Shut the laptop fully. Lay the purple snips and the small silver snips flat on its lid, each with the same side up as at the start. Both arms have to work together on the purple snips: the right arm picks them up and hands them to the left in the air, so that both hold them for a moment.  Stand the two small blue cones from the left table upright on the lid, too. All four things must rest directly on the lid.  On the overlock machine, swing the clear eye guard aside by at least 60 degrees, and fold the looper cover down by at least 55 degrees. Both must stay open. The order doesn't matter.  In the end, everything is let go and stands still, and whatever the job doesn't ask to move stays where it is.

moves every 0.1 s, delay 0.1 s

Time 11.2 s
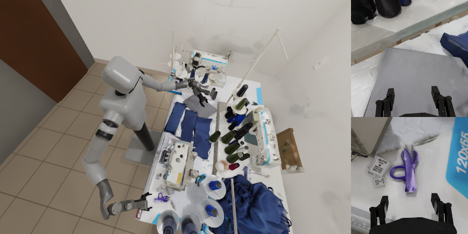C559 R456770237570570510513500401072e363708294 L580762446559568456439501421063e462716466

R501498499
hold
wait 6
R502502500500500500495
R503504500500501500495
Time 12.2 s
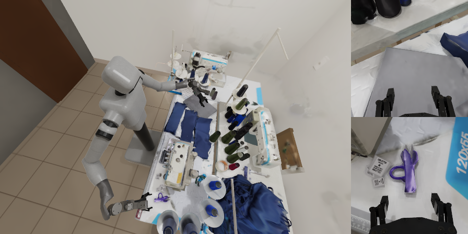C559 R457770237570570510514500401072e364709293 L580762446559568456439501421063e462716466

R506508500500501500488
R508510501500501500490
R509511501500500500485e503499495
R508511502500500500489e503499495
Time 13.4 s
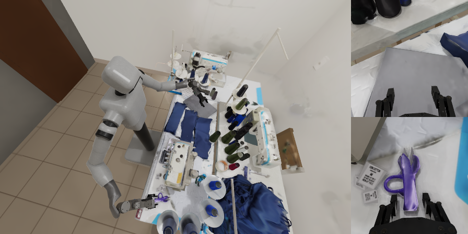C559 R466780237570571509512500401036e370711291 L580762446559568456439501421063e462716466

R500501500500500500470
R500501500500500500476
R500501500500500500476
R500501500500500500476
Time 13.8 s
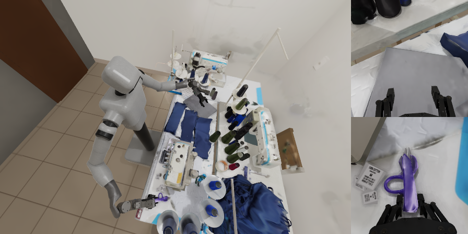C559 R466780237570571509513500401025e370711291 L580762446559568456439501421063e462716466

R492491499
R484482498
R481465498
R482454498
R490446499
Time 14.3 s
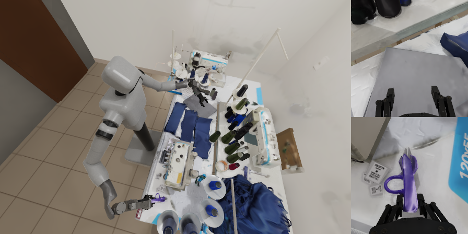C559 R460770237570570509512501401025e365708291 L580762446559568456439501421063e462716466

R496445501
R500443502e483477492
R500443502e483474489
R498446502
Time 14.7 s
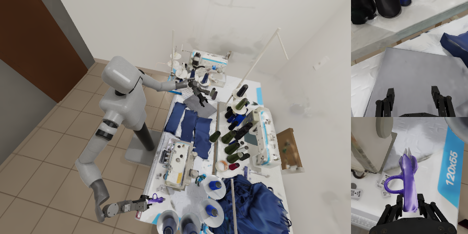C559 R459747237571570509512501401025e358701289 L580762446559568456439501421063e462716466

R499445503
R500444502
R501443502e491471486
R501444502e490467485
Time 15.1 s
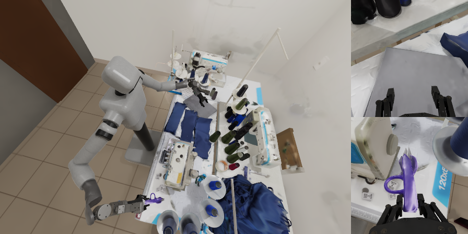C559 R459725238571570509512501401025e355693285 L580762446559568456439501421063e462716466

R498447502
R499468502
R500489500
hold
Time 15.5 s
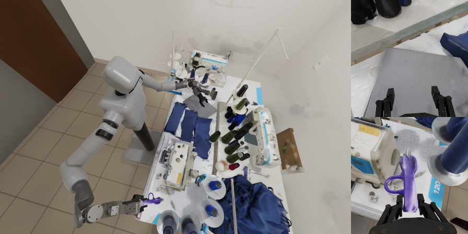C559 R459708239570570509512500401025e354685280 L580762446559568456439501421063e462716466

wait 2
R504499504500498500490e501499498
R517496512499494498490e506497492
R533493523498488497490e512493484
R546490536497483496490e520488475
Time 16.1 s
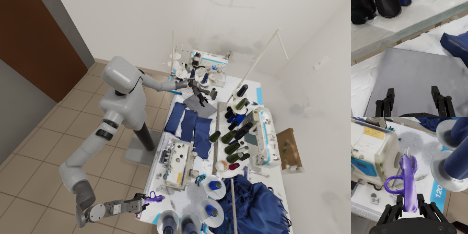C559 R464707242571570512518499402025e356683278 L580762446559568456439501421063e462716466

R554488549497478496490e526483470
R556487561498475496490e533478467
R554488570498474496490e538473467
R548491577498474497490e541468469
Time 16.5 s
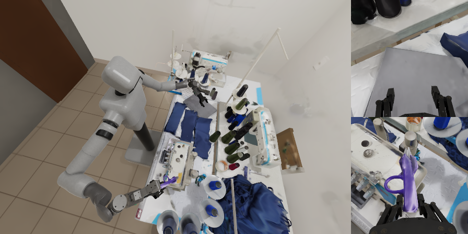C559 R485702263568565533548494412025e367676266 L580762446559568456439501421063e462716466

R539494581499474498490e545463472
R530498580500476499490e546460478
R520503575500479501490e546458484
R512508569500482503490e545458490
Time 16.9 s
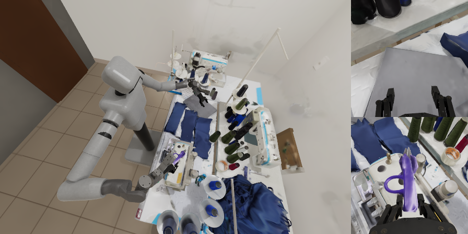C559 R501699296555563555575492434025e385661256 L580762446559568456439501421063e462716466

R505514561500485505490e543459495
R501513547499489505490e537460501
R500511536499493504490e531465504
R498511527499495504490e525472506
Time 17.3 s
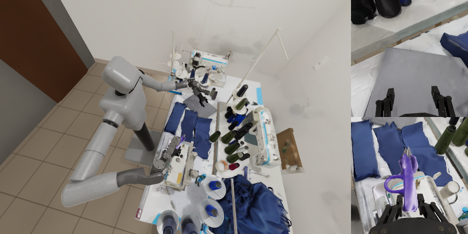C559 R503703319540565564586497449025e401645254 L580762446559568456439501421063e462716466

R497509518498496503490e518479505
R499505509e510488504
R500502503e503495502
hold
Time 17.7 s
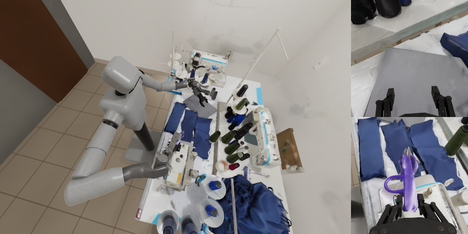C559 R503706325535567565588500453025e408637256 L580762446559568456439501421063e462716466

hold
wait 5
L501497496e502499499
L505489483499503499500e505498498
L510476464497508497500e511495497
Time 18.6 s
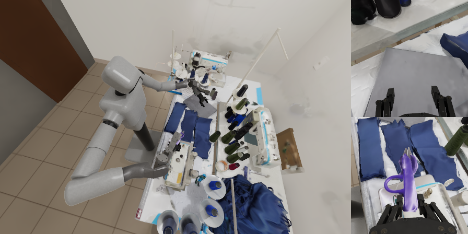C559 R503706325535567565588499453025e408637256 L581762445558568456439501421063e463716466

L512463447496512494500e516492496
L512452434495515493500e520489495
L507443422495518493500e524485494
L501436414495521492500e527482493
